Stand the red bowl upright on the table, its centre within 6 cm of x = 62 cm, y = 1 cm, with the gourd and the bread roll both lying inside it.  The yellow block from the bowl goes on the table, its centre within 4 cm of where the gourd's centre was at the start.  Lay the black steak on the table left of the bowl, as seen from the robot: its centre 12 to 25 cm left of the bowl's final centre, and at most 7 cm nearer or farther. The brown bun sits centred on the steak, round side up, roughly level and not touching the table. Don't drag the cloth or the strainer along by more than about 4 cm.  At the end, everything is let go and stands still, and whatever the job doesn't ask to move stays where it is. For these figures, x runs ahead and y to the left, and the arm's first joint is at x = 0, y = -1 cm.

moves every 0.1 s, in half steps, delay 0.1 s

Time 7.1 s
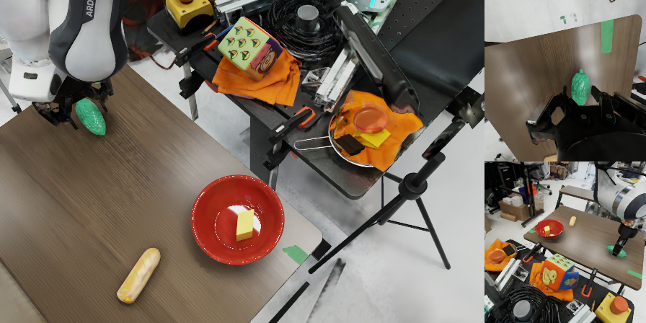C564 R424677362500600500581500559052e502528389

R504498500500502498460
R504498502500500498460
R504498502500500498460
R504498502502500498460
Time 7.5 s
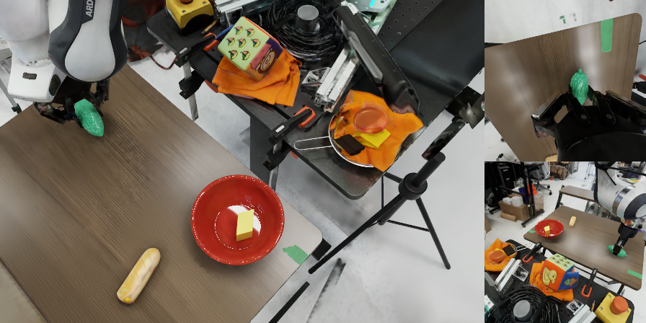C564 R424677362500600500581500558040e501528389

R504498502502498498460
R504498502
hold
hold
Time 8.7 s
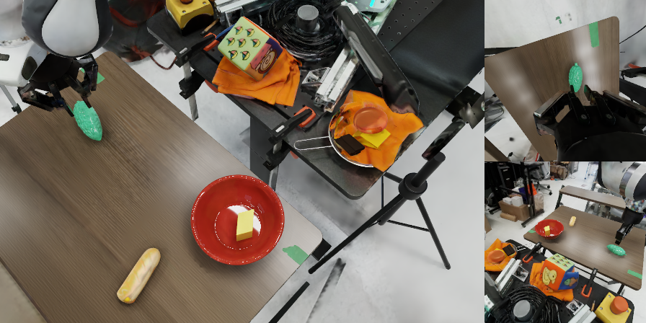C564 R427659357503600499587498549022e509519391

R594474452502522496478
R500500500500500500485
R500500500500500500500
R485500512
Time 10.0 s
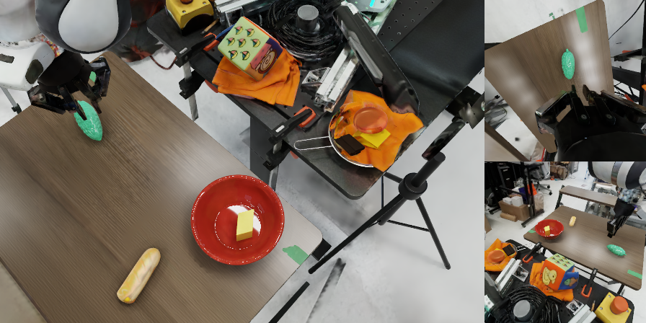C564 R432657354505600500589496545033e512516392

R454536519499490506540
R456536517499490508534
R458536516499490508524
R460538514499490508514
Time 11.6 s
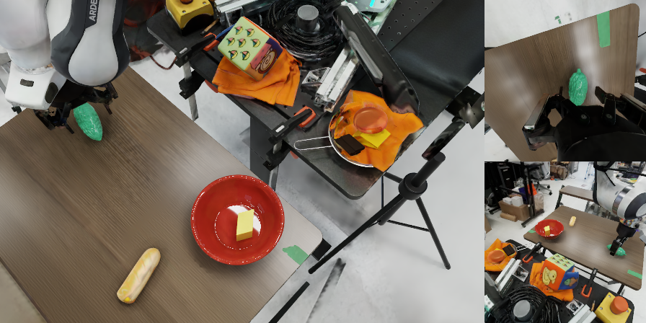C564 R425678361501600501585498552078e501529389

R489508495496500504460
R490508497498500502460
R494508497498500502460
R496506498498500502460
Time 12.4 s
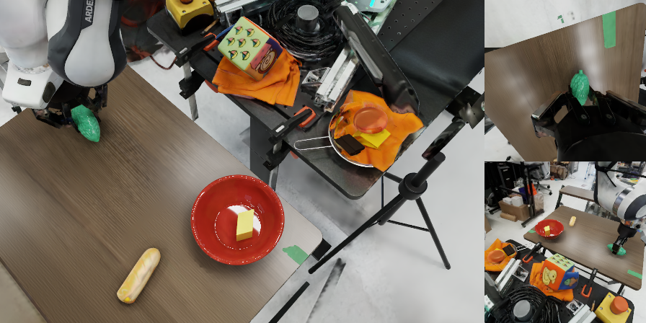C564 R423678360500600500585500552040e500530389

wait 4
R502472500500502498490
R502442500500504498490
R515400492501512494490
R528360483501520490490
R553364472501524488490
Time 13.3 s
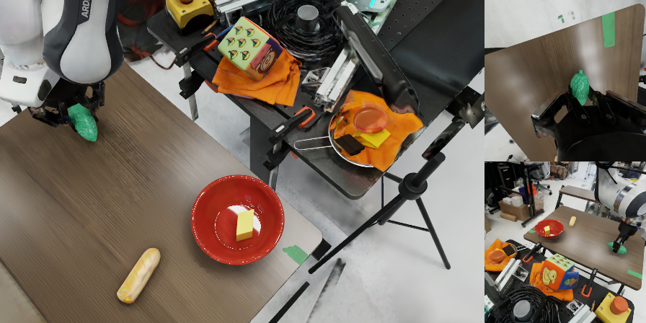C564 R423672358501600498587500550040e502527390

R573384462503524488490
R591414462505524489490
R601448463507524489490
R602466465507524489490
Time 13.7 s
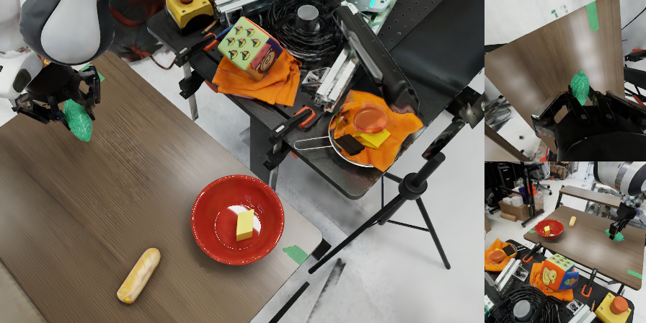C564 R431660349505600497591496541040e509520390

R600474465507524489490
R576476482505518490490
R577474478505518490490
R579472475503520490490
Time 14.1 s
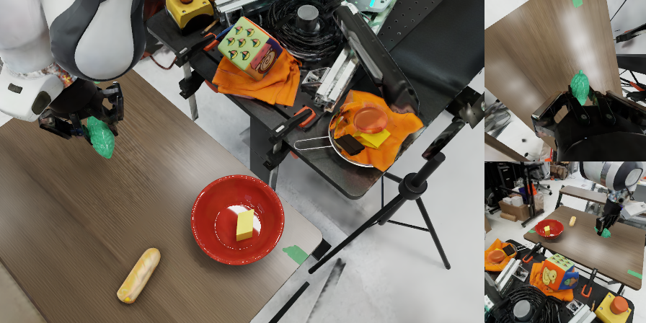C564 R441660342509600498594493534040e513518388

R588470465503522488490
R575470474503518490490
R577468472505518490490
R580470471505520490490
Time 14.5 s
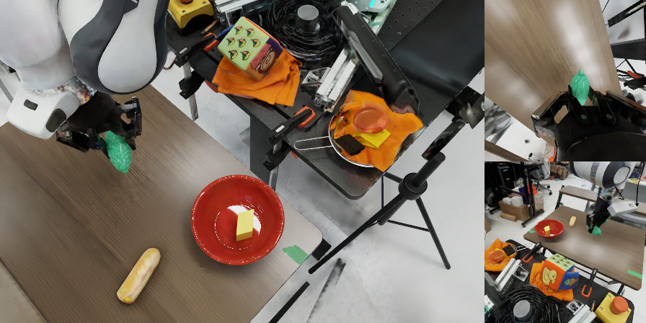C564 R450660334512599497596489527040e516517386

R589470463505522490490
R573470476505518492490
R575472474505518490490
R579472473505520490490
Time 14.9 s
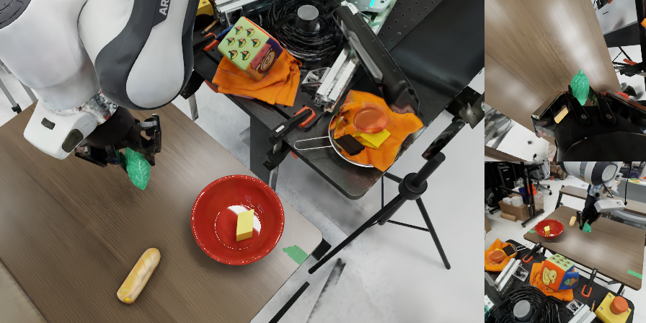C564 R460660327515599497597486520040e519517384

R586472467507522489490
R571472480507518491490
R573470476507518491490
R574470472507520491490
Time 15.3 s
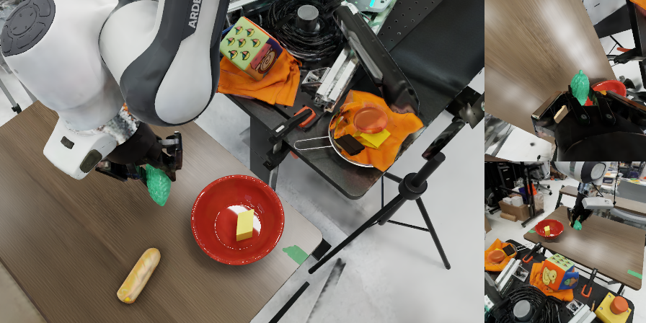C564 R469660320519598497597482513040e521516382

R582472465507522491490
R565472475507518493490
R567474473507518493490
R563478473507518493490
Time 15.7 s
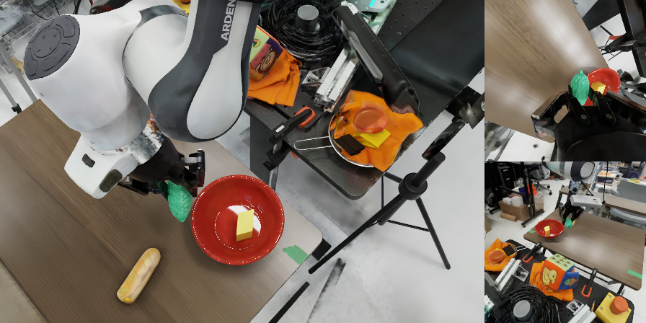C564 R479660313521598497598479506040e524516380

R561480473507518491490
R557480476507516491490
R542482483507514493490
R534484486507512495490
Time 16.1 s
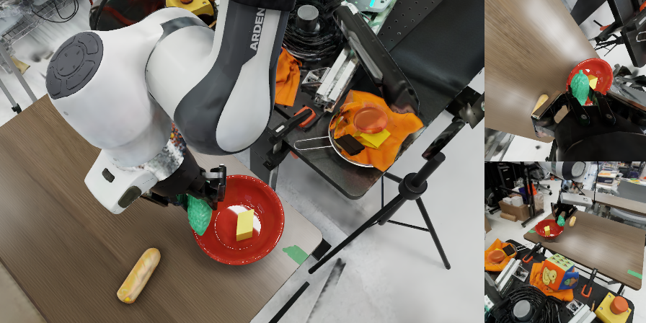C564 R487660308524597496597476499040e526516379

R527488489507510495490
R525490491507510495490
R523492492507510495490
R521494492506508497490
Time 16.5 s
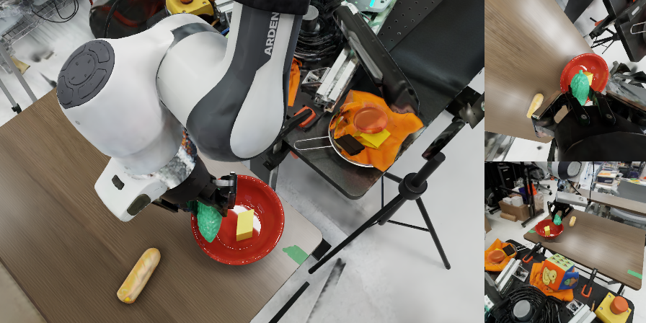C564 R490660306526597496597474496040e527517378

R519494492506508497490
R519494492506508497490
R517492492506508497490
R511490495506506497490
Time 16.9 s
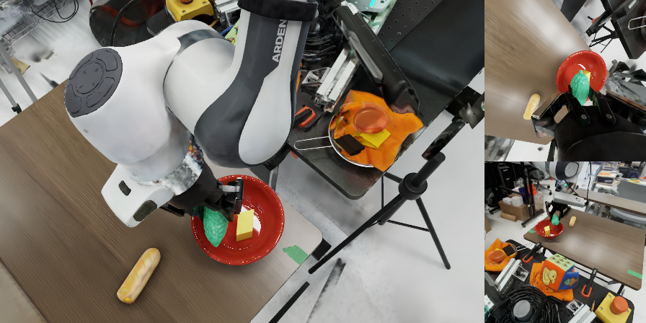C564 R493661304526596496596473494040e527517378

R506488499506506499490
R504488502506506499490
R506488505506504499490
R506488505506504499490
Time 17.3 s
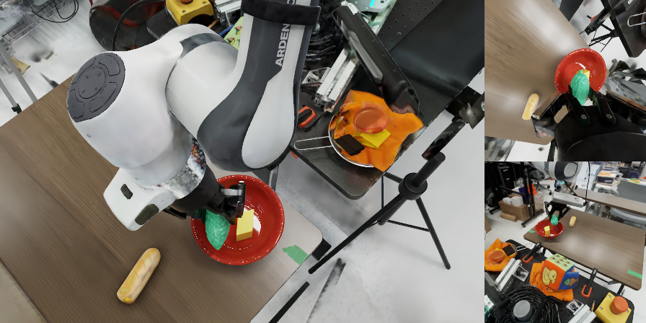C564 R493661304526596496596473494040e527517377

R506488505506504499490
R504488504
R499490506
R497492508
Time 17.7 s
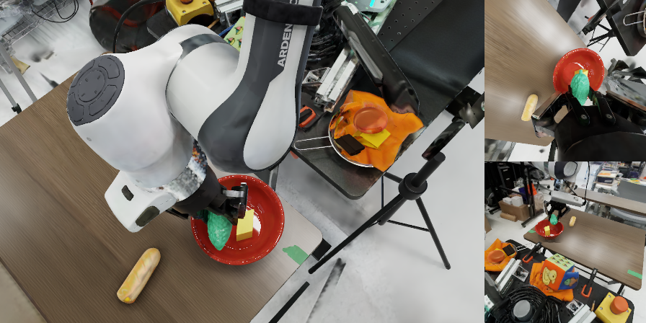C564 R494660303527596497596472491040e528517377

R497494508
R497494508
R499494506
R500494504
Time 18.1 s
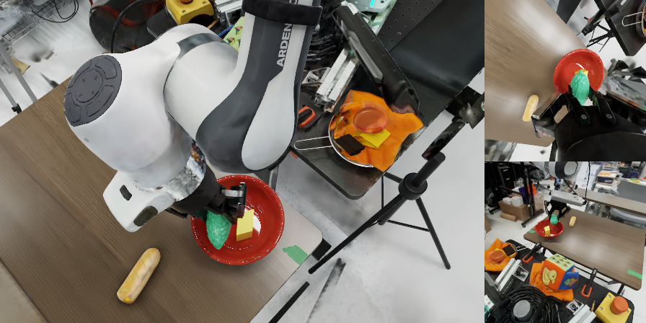C564 R493660304527596497596473491040e528517377

R502496504
R502498504
R502500504
R504502504
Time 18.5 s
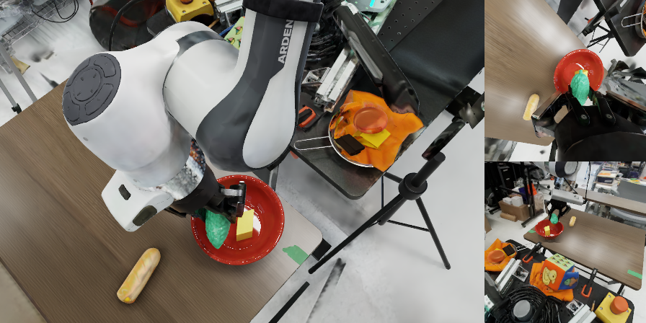C564 R493659304527596498596473491040e528517377

R504502504
R504502504
hold
hold
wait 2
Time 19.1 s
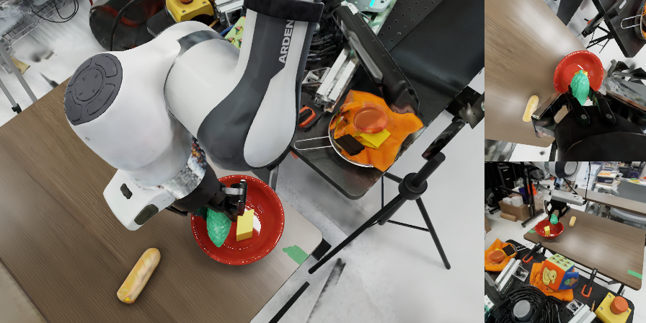C564 R494659305527596498596473491040e528517377

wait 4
R498518498
R498534498
R496548496
R495558491
R494564495
R496566498
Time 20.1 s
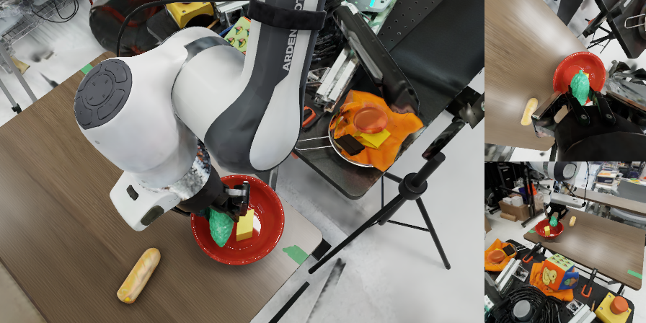C564 R495664306526596499596474491040e528519376

R494550495
R493534491
R491522489494500495490
R491514487494500495490
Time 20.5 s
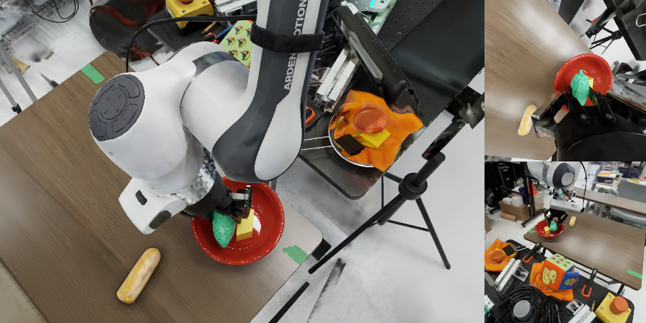C564 R495669307526597500596474491040e527521374

R491512487494500497514
R492512485494500497514
R494512485494500497514
R495512487496500498507
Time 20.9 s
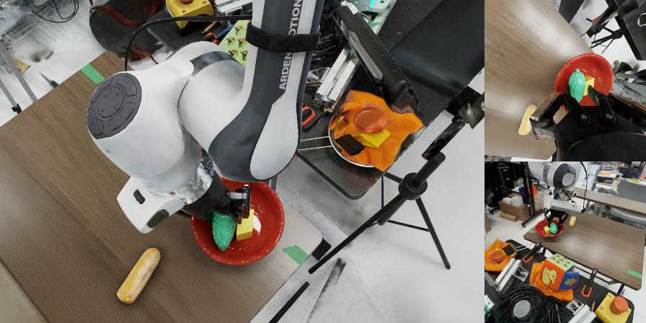C564 R494669306527596498596473491055e526521374

R497510492
R497506494
R500502496
hold
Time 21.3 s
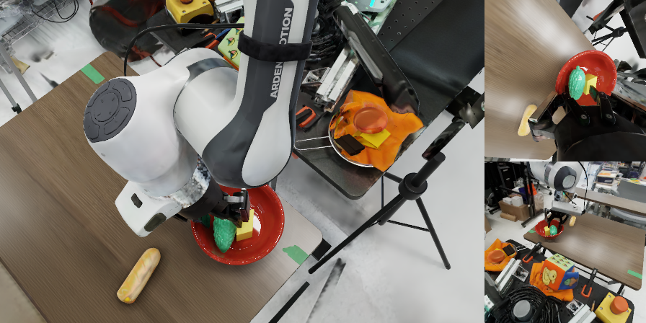C564 R494671305527596497596473491054e525523373

hold
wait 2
R498472504
R494448503
R495444506502508500519
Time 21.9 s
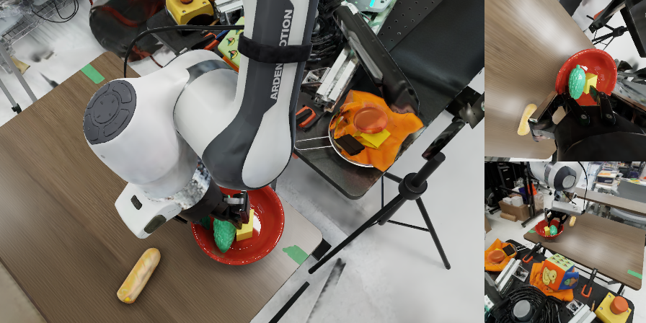C564 R493670304527596497596473492054e525522374

R499446510506516501519
R508460517512530503515
R518476522515540506505
R525486525519546506500
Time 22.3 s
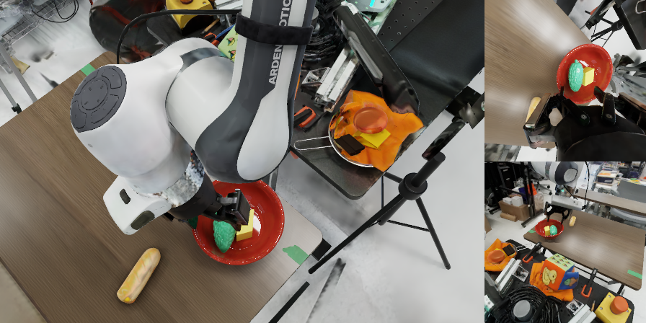C564 R492665303525597495595474481073e527520375

R528490523519550508500
R526490521517552510500
R522488523515554512500
R522488523515554512500
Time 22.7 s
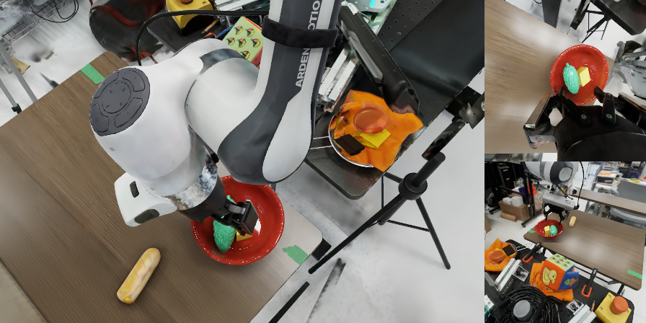C564 R495665303521598497588479457073e531519374

R522486523513556511500
R522486523513556511500
R522486523511556511500
R522486523511556511500
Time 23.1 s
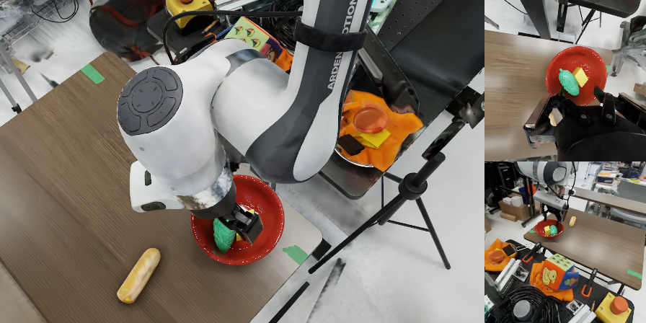C564 R497665303515599498575487435073e536518372

R522486523509556511500
R522488523509556511500
R522488521509556509500
R522488521507556509500
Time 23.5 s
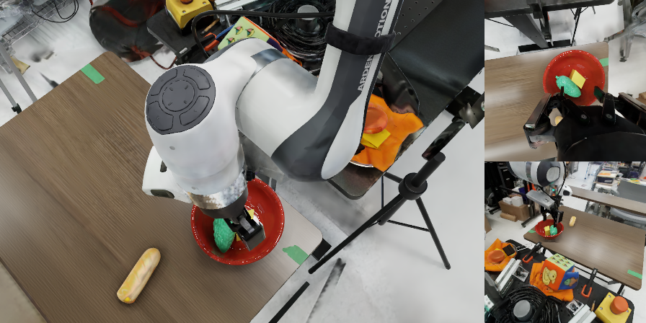C564 R499666304510600498555493417073e541518371

R520486520507556511500
R520488520505556511500
R522488521505556511500
R522488521503556510500
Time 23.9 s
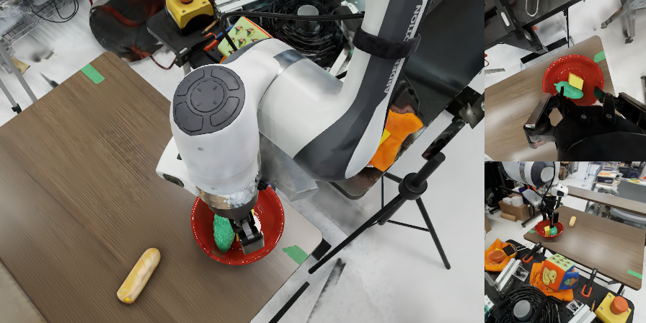C564 R501666304505600499532498405073e546517371

R522488521503556510500
R516488520503540508500
R512490519502524504500
R508490517502514502500
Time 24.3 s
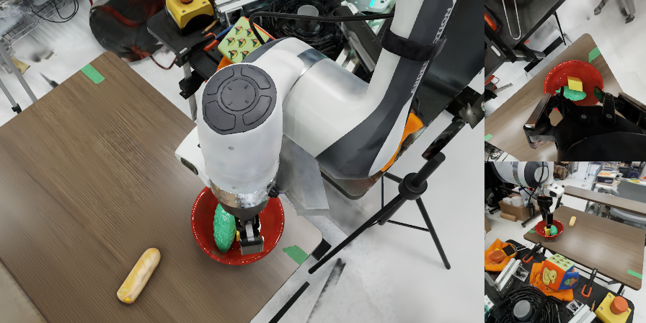C564 R503665304500600499512499401073e550517370

R504490519502510500500
R502490518502508500500
R504490517
R509490513
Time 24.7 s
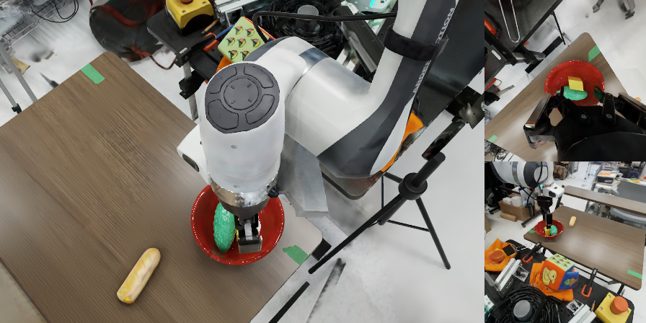C564 R503665305500600500509500400073e551517370

R509490509
R507492507
R504496504
hold
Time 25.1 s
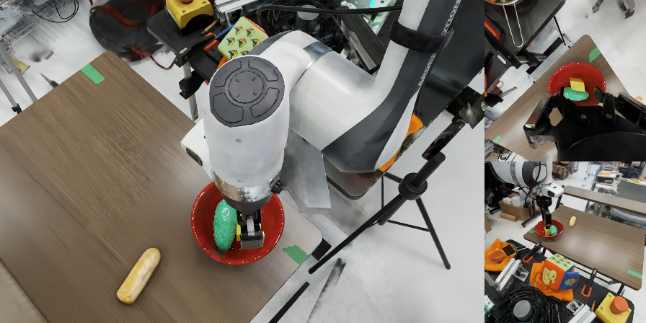C564 R504664306500600500508500400073e552516371

hold
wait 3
R496518498500494500500
R496534496500488500500
R495546493500488500500
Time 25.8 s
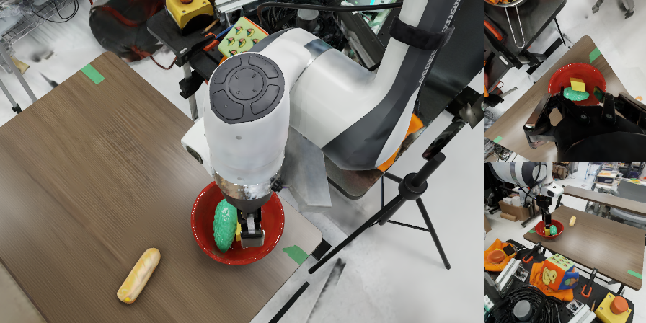C564 R504664307500600500508500400073e552516371

R491558491500490502500
R489562491500494502500
R491562491
R491548487
